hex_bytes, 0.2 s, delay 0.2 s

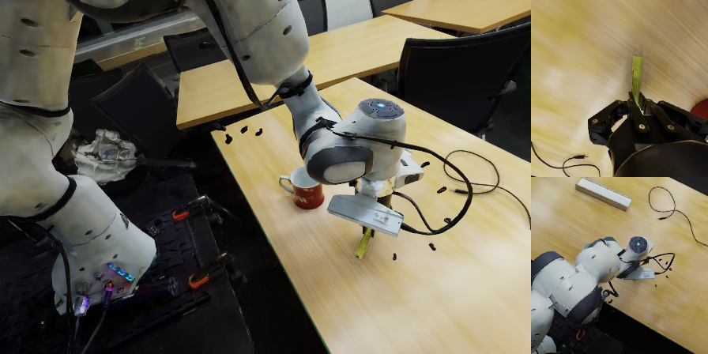R 152 593 419, 2 100 1, -82 1 57, 15. Camera 628, -12 66 74, 98 18 0

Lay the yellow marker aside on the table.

60C8DE82C803801879FFF
